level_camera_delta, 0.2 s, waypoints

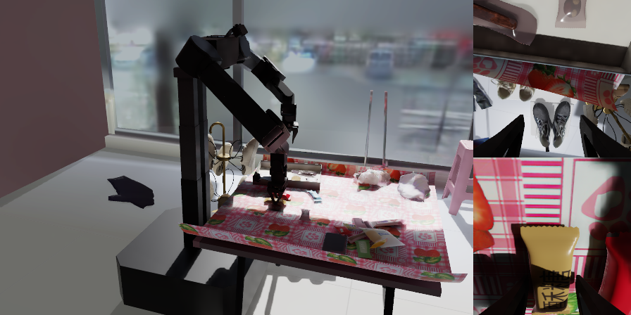R 168 763 1574, -1 100 0, 33 1 94, 43. L 251 634 1976, 0 100 0, -100 0 8, 52. Base. Camera 778, 0 34 94, 100 0 0

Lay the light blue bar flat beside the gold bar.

R500499498500500500501 L501499499500500499501 B500500500
